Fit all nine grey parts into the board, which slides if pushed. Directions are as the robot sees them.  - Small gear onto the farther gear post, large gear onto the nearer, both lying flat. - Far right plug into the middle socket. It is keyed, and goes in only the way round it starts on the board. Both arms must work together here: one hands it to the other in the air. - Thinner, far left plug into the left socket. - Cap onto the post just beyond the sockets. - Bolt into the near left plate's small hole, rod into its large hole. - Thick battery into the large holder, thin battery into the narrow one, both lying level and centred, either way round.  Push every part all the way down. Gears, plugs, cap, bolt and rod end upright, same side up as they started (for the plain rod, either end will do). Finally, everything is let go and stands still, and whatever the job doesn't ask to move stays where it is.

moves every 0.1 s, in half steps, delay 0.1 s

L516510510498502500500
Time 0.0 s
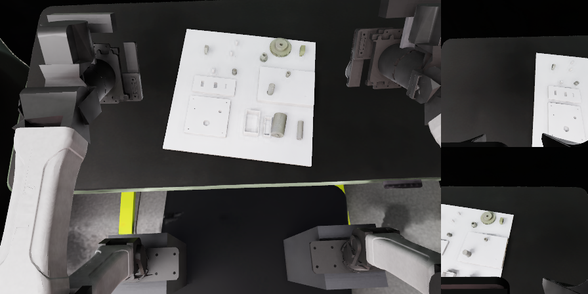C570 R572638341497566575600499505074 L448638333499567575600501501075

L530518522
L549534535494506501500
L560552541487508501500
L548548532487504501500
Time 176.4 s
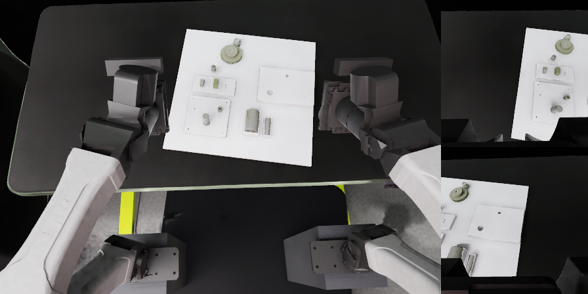C570 R559661327496570571600502504040 L463657324498572570600500503030

done
